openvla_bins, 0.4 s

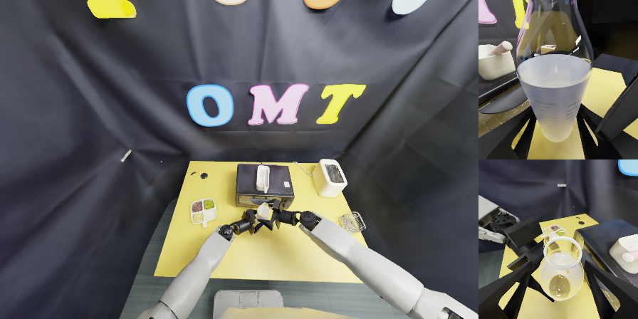R 115 259 756, -86 -2 51, 38 -69 61, 88. L 119 302 805, 87 -21 45, 46 66 -59, 59. Base. Camera 995, 0 -66 -75

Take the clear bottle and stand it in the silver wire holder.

129 128 130 127 129 128 213 128 128 128 128 128 128 155 128 128 128
